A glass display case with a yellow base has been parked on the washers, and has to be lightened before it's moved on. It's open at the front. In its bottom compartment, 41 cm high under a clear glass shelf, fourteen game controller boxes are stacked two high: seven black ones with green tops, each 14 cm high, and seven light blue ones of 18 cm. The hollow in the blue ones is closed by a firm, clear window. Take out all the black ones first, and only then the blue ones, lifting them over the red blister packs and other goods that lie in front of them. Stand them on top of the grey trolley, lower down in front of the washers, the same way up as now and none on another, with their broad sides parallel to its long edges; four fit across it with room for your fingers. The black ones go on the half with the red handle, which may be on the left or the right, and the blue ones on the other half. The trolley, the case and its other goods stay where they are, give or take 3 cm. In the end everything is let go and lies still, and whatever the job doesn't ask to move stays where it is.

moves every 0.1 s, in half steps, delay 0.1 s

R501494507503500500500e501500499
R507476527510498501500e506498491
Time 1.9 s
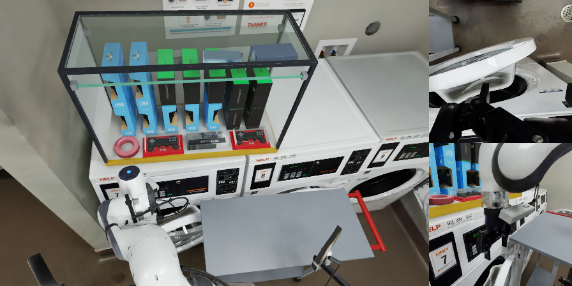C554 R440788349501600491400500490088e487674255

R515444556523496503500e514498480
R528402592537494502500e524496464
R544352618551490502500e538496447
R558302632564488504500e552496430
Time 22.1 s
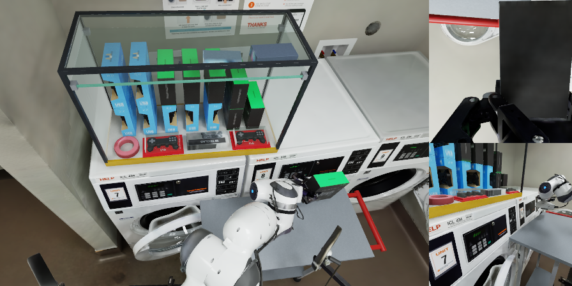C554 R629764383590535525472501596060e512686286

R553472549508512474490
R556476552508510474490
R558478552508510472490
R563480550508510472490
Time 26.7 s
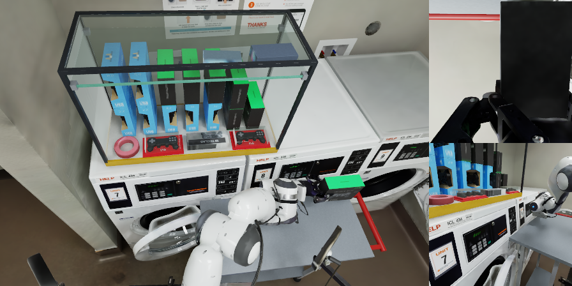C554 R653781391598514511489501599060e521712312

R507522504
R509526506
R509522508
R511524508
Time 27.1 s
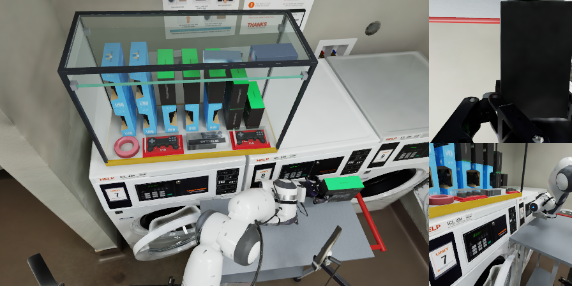C554 R653783391598514511489502599060e521712312

R513524510
R513520510
R513514513
R513510513506498500490
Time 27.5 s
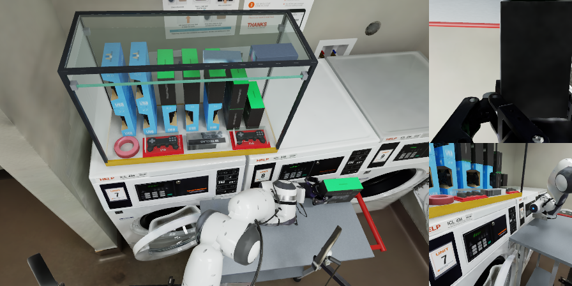C554 R653785390598515510489503599060e521713313

R513506513507498499490
R513506513507498499490
R513506513507498499490
R513506513
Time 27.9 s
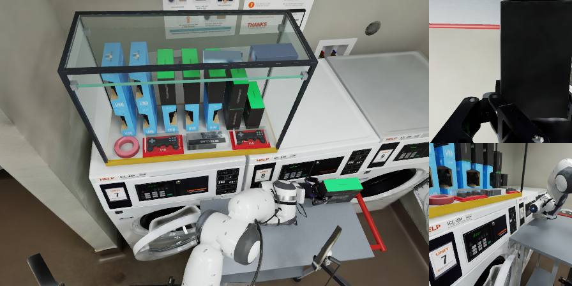C554 R653785390598515510489502599060e521714313

R511506511
R507504510
R503502506
R499500504
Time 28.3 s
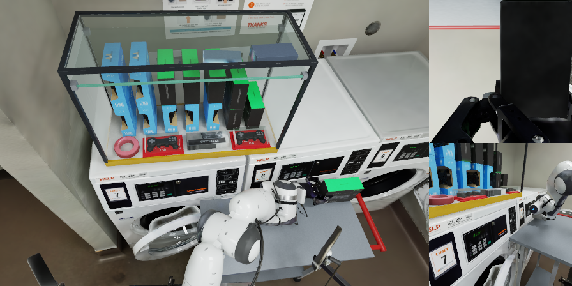C554 R655786391599513511489500599060e522715314

hold
hold
hold
hold
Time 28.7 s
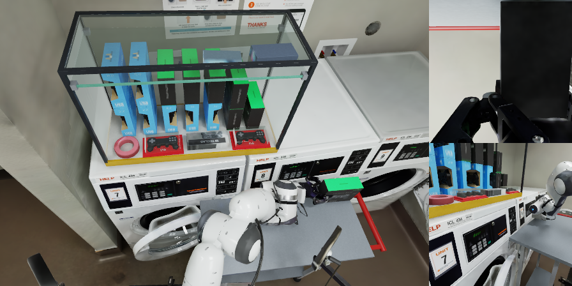C554 R655786392598514511489500599060e522716314

hold
hold
R497498497
R497498497
R497498497
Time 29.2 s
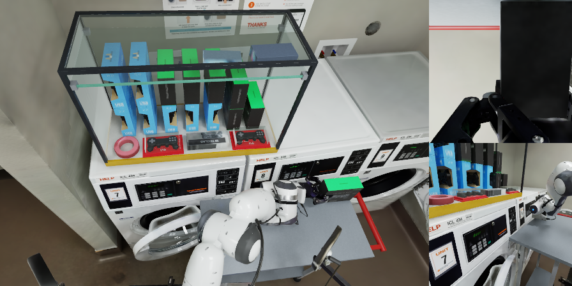C554 R655786392598513512488500599060e522716314

R497498497499500501515
R497498497499500501515
R499498496499500501515
R499500496499502501511
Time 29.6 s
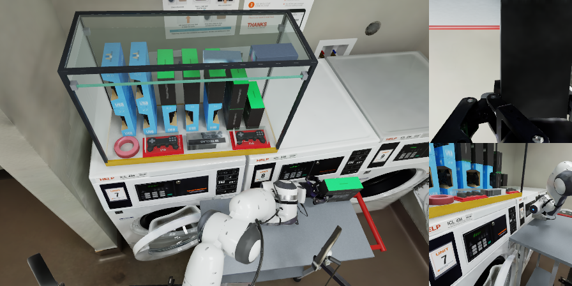C554 R655786392598513512488500599069e522716314

R497506494
R497512494
R496514496
R496512496
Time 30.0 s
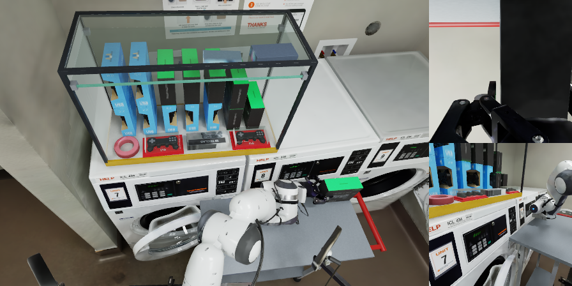C554 R655785392598513512488499599074e522715313

R497506497
R500502497
hold
R497500494
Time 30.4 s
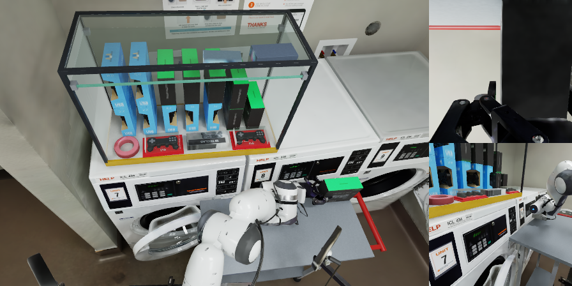C554 R655786392598514512488501599074e522715313

R493498490
R487498487
R483496486
R476492488
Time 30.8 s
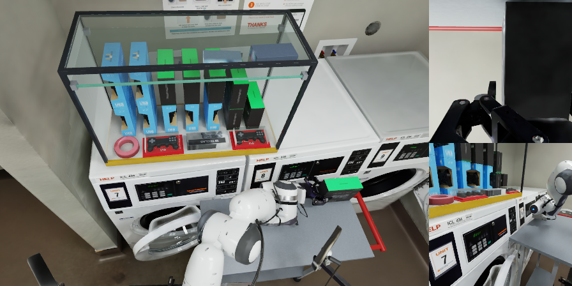C554 R654787391598515511488501599074e522715313

R472490492
R469488492
R467488493
R469488492
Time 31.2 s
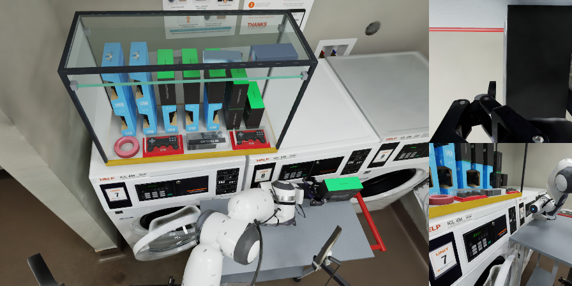C554 R651786390598515511489501599074e520713313

R469488492
R466488492
R463486489
R453482491
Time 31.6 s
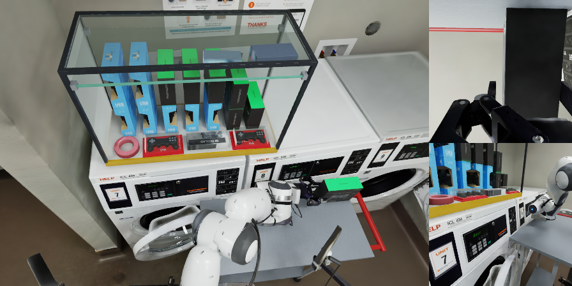C554 R647786390598516511489502599074e518710312

R443476492
R431456494504494499500
R419436494504490501500
R421418492504486504500
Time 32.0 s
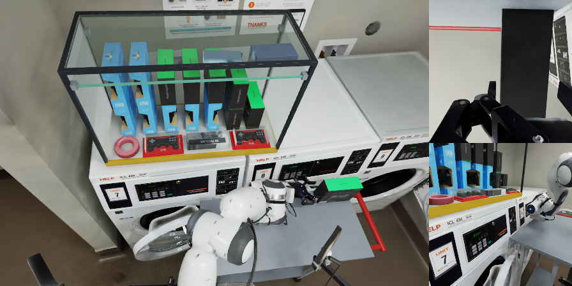C554 R640784390598516512488502599074e514706310

R424408489503484506500
R419394485499480510500
R415386484497474514500
R406376481495470517500
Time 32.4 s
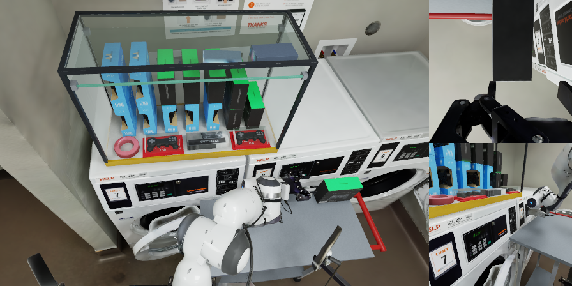C554 R628771391596519519481501598074e508695300

R399368477496466518500
R392366473495464520500
R389368473495462520500
R388370474495460517500
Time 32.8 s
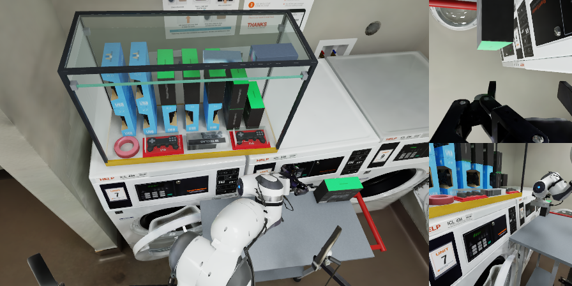C554 R615752390590528533466501594074e506682281

R388374474495458517500
R388380480494456514500
R390382484496452513500
R395390490497450509500
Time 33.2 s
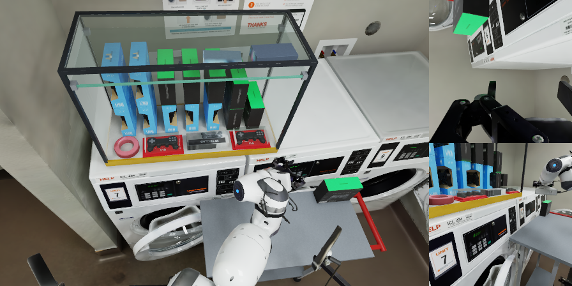C554 R598732389578536551445502583074e506675257

R400396494500448506500
R405408502501446501500
R408418511503446500500
R408428522506446500500
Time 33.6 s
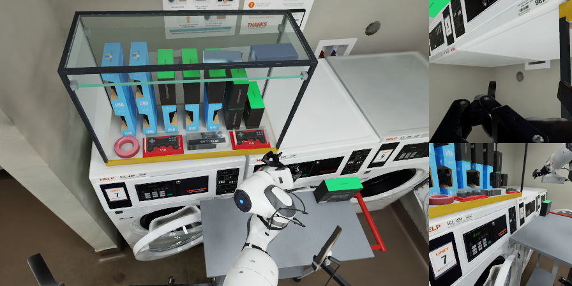C554 R583716389560538570424501565074e508675241

R407434532507448499500
R411448539507452499500
R414458545508456500500
R427468543508464500500
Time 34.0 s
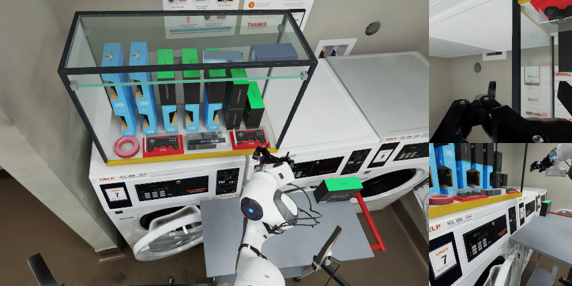C554 R568705394539535585409501541074e513677236

R430472546507466501500
R431472550507468501500
R441472546507470501500
R443468553506472503500
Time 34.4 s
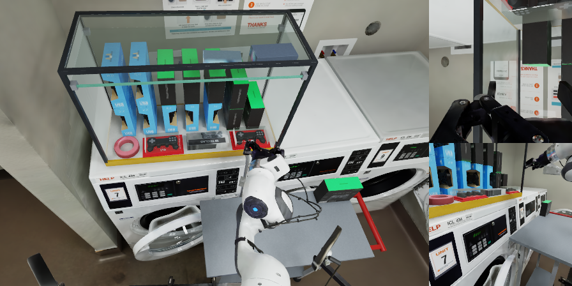C554 R555702402521532592402501522074e522680237

R447464560504472501500
R452464560503476503500
R454464567500476503500
R457462573497476503500
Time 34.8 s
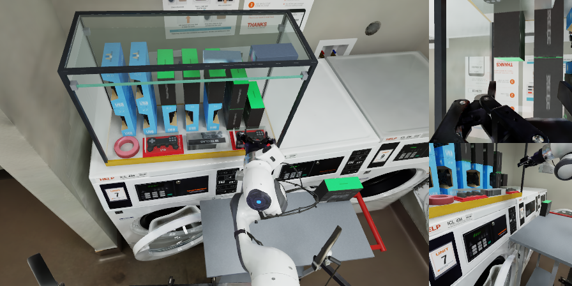C554 R547700409510531594401501510074e532683241

R458460577497476503500
R463462584494478503500
R465466589493480504500
R471468589493482504500
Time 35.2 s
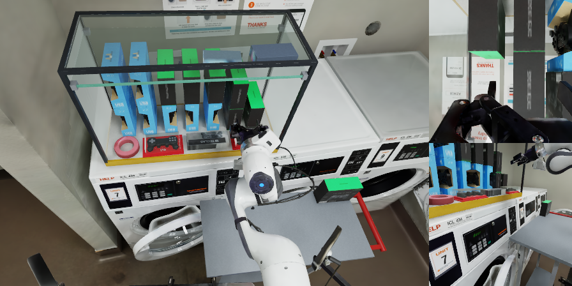C554 R540697420499534594400502498074e542689249

R482470569496486504500
R491474564497490503500
R498480557499494501500
R501482554499494501500
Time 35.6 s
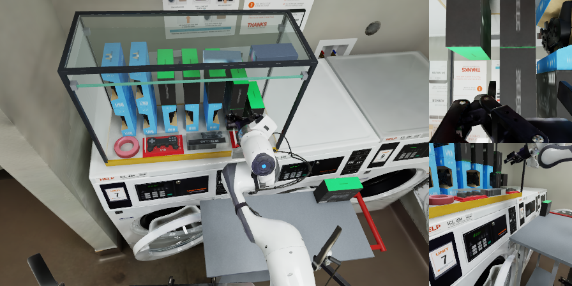C554 R535696429492538592400501491074e547694259

R500480551
R500476540
R503476534
R505478530
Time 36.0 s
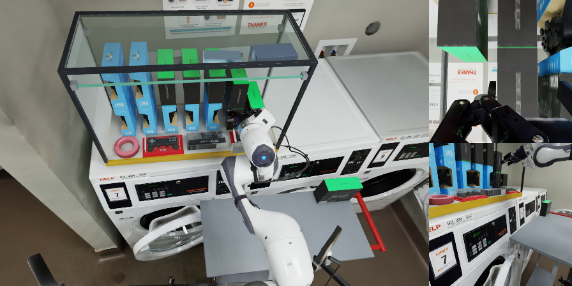C554 R534697435490540591401501489074e547696265

R507478530
R506480531
R505478530
R505478530503498503500
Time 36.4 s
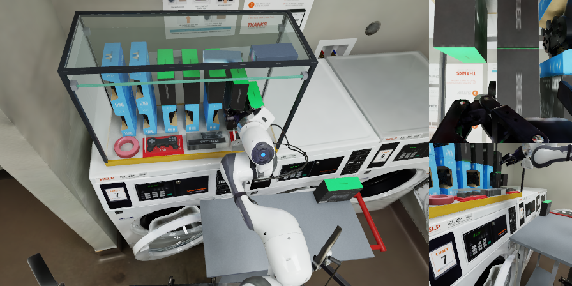C554 R533698438490540591401501489074e547696268

R506474523
R507472518
R509472514
R509472511
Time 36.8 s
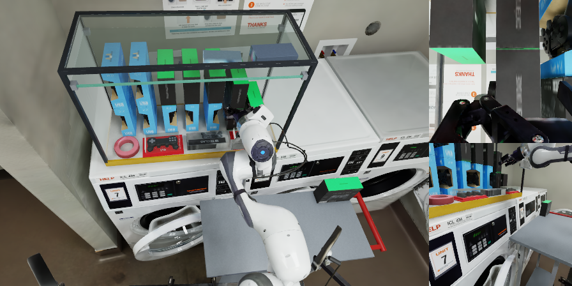C554 R533699440489540591401501488074e547697270

R509472511
R509472511
R506474511
R503482508
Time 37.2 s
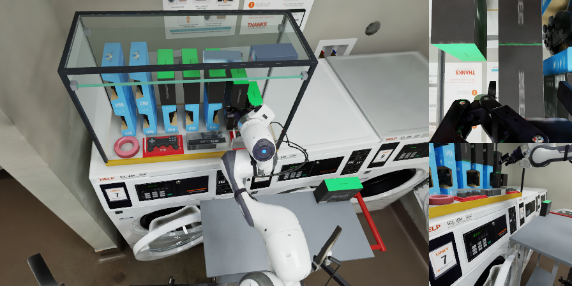C554 R534697440489540591401500488074e548698270

R501492504
R499498501
hold
hold
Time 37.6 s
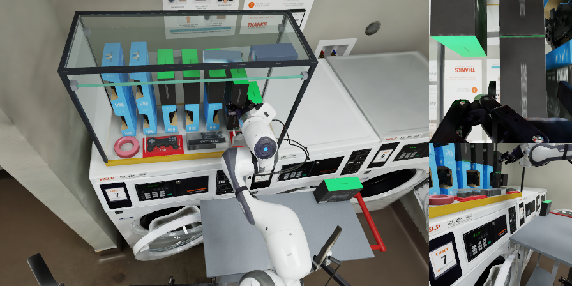C554 R534695441489539591401500488074e548698272

hold
hold
R500504506499500499511
R499508513499500499511
R499510518499502499511
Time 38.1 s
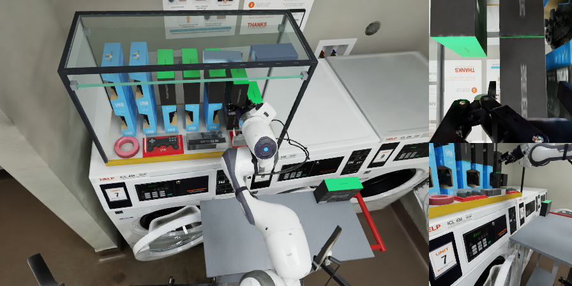C554 R534696442489539591401500488079e548699272

R499508524
R500506523
R500502520
R503500517
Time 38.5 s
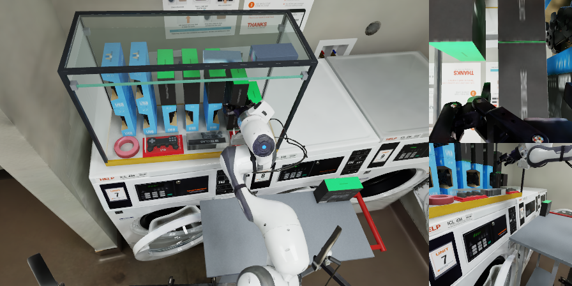C554 R533698445488540591401500487085e547699275

R504498516
R504496516
R506496517
R504496518
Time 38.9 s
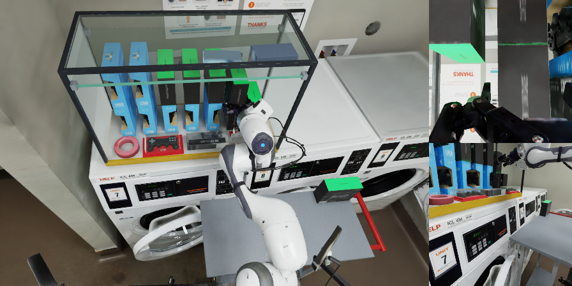C554 R533699447489540591401500488085e547700277

R504498518
R502498521
R502500524
R502500527
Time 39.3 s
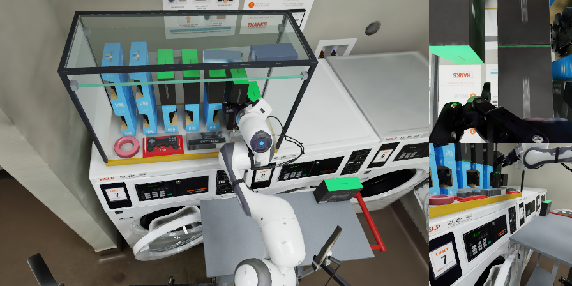C554 R532701449489541591401500488085e546700279

R504498527
R504496524
R506494523
R507494521
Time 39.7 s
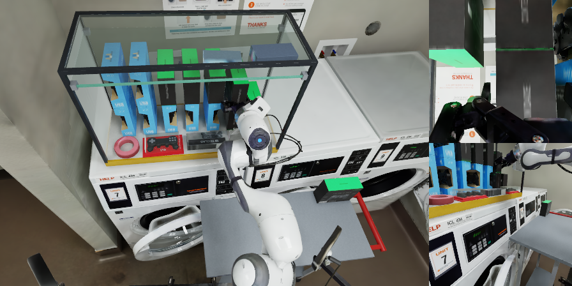C554 R532702452489541591401499488085e545701282

R507492518
R509492517
R509490517
R510488513504500499492
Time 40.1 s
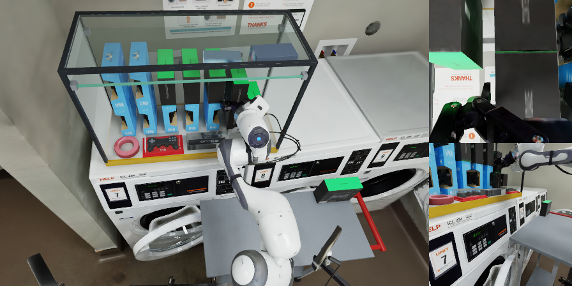C554 R531704455488541591401499488085e545703285

R509486508504502499492
R510486504504502499492
R511486503
R510486501
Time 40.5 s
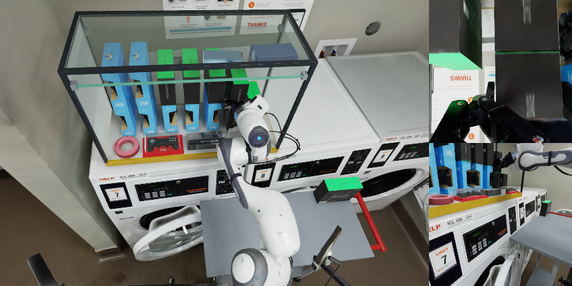C554 R531704456488541591401499487077e545703286

R510486501
R509488503
R504490501
R501494501
